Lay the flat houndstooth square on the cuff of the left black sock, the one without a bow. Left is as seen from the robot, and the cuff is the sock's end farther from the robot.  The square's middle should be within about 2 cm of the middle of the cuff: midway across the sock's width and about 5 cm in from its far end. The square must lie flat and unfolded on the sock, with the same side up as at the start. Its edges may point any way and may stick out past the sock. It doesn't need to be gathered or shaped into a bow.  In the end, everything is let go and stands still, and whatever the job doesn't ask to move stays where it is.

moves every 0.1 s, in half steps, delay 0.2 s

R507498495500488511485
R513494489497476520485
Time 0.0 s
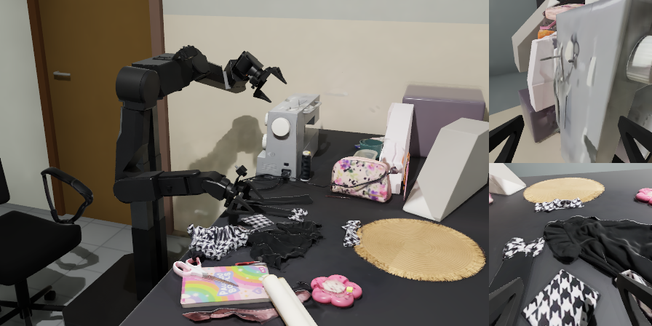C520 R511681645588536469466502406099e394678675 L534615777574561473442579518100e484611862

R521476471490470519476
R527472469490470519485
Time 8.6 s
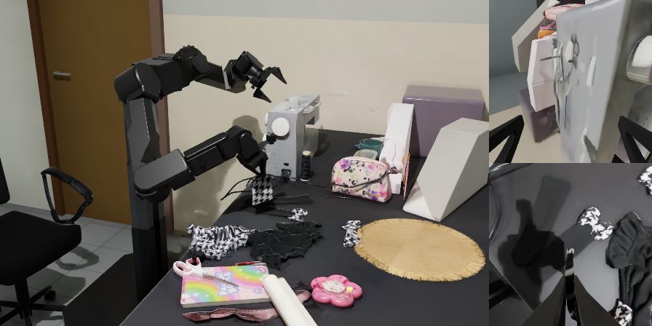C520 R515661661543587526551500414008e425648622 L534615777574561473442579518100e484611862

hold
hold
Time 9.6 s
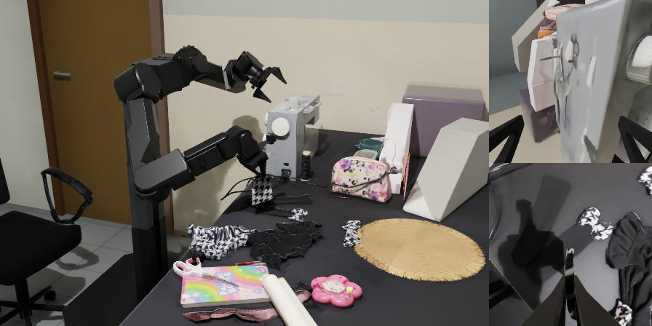C520 R515660661543587526551500414008e425648622 L534615777574561473442579518100e484611862

hold
hold
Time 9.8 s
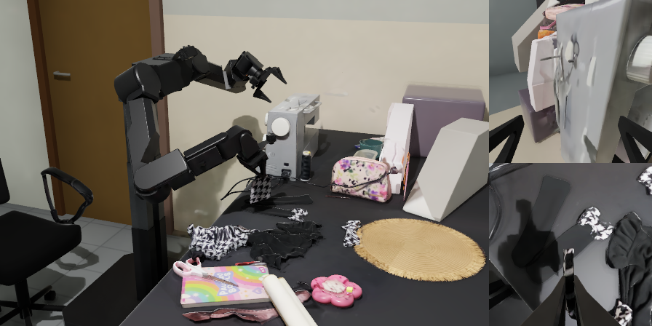C520 R515660661543587526551500414008e425648622 L534615777574561473442579518100e484611862

hold
R502504529500496500492
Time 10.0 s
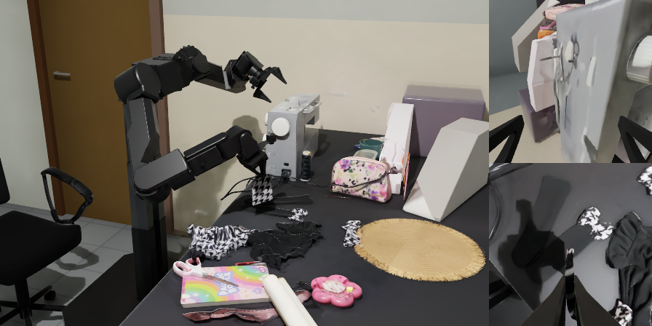C520 R515660661543587526551500414008e425648622 L534615777574561473442579518100e484611862

R504510558500492500492
R505510562500490500492e525488497
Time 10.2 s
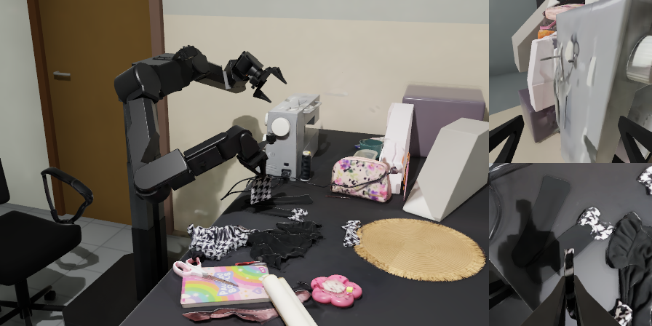C520 R515660661543587525551500414008e426648622 L534615777574561473442579518100e484611862

R506512575503488501492e532482495
R500514566496486501492
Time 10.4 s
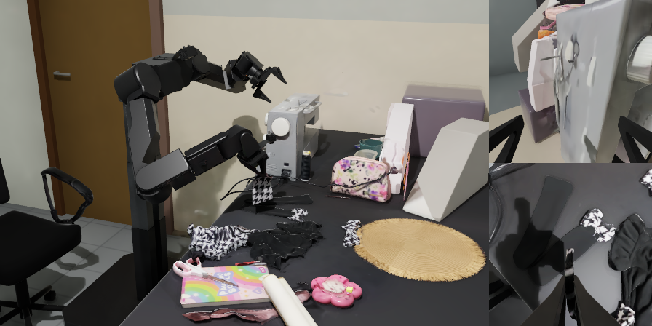C520 R516661666543586526552500414008e427648623 L534615777574561473442579518100e484611862

R501518572498486501492
R502522587503486501492e541500515
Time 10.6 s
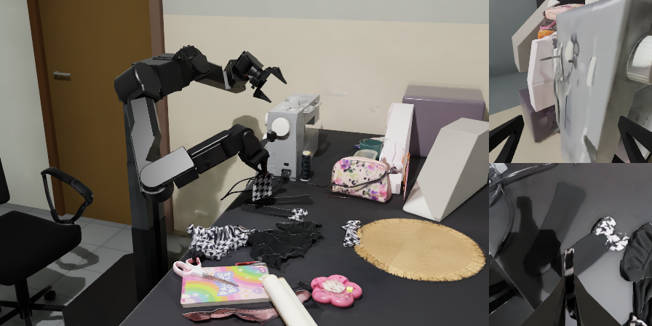C520 R516662671542587527555500416008e430646623 L534615777574561473442579518100e484611862

R504522594503486501492e547492513
R501518580499484503492
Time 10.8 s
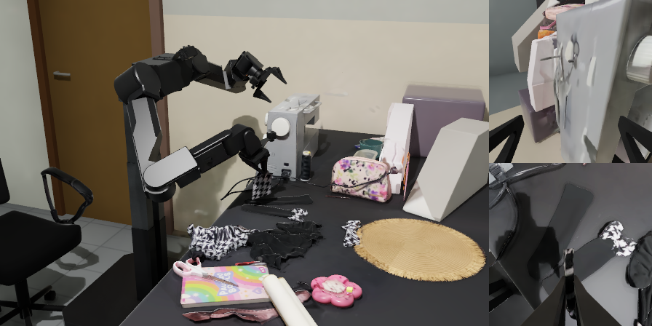C520 R517663678541586529557500418008e433646624 L534615777574561473442579518100e484611862

R511518579500486500492
R520526584503488501492
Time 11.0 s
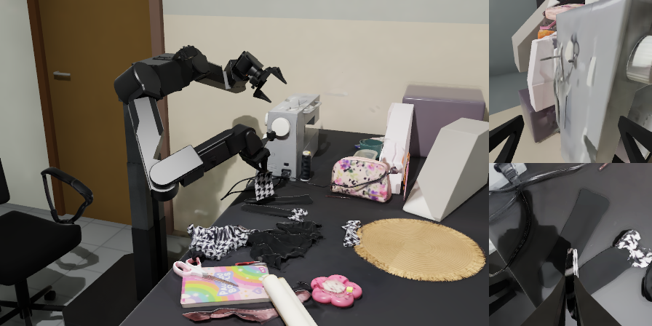C520 R517665685540587530561500421008e437646625 L534615777574561473442579518100e484611862

R523526575501490504492e558492524
R543526548499494503492e563474515
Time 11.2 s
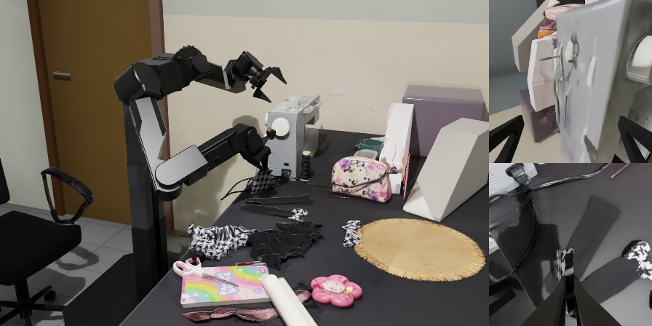C520 R518666692539586532564499423008e441647627 L534615777574561473442579518100e484611862

R559524528496494501492
R558526519
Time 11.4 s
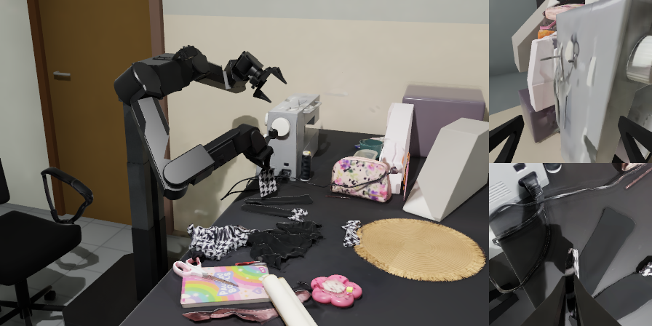C520 R521668699538586534566500425008e447646630 L534615777574561473442579518100e484611862

R557530518
R565530502e549476518
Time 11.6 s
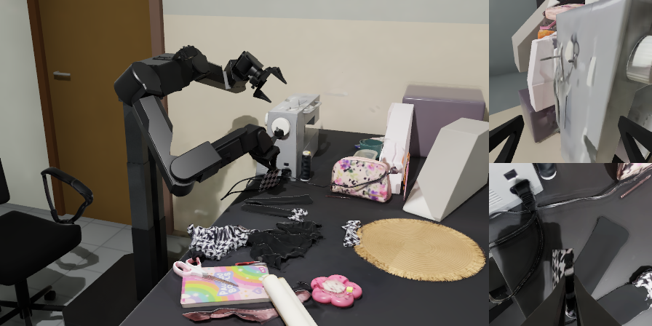C520 R527669700539586533567499425008e452643631 L534615777574561473442579518100e484611862

R557524492e542472510
R553526481498502505492
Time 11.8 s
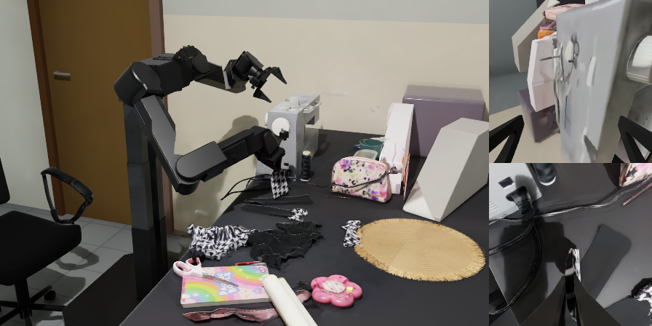C520 R532671702538586535568499426008e456642633 L534615777574561473442579518100e484611862

R553534481
R543534482498502505492
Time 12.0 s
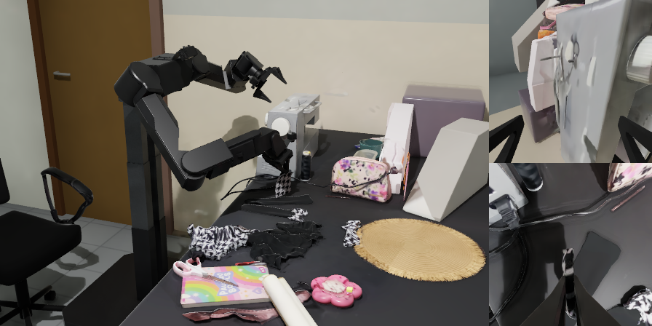C520 R539672700539586534567499426008e459639634 L534615777574561473442579518100e484611862

R541538477
R538548476
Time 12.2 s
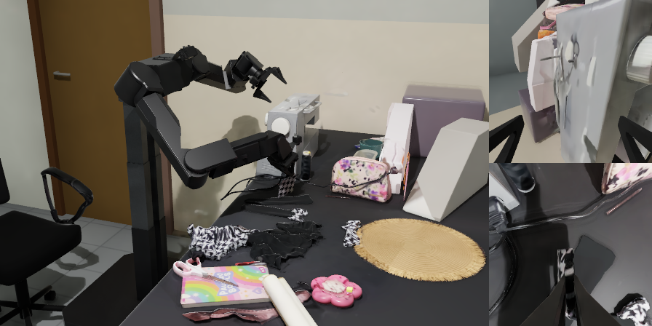C520 R543674697538586534567499426008e462638634 L534615777574561473442579518100e484611862

R530544476500502506492
R523544477498504505492
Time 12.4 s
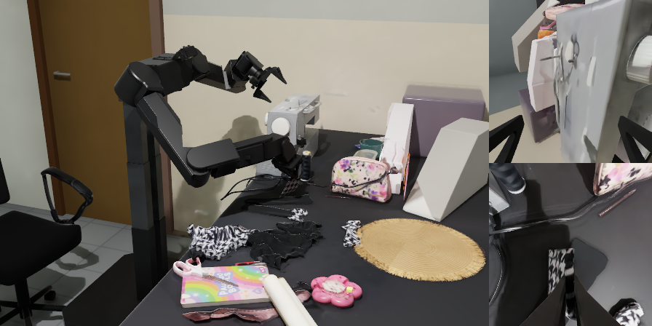C520 R547677695539586534568499426008e463636635 L534615777574561473442579518100e484611862

R522542484
R519544487
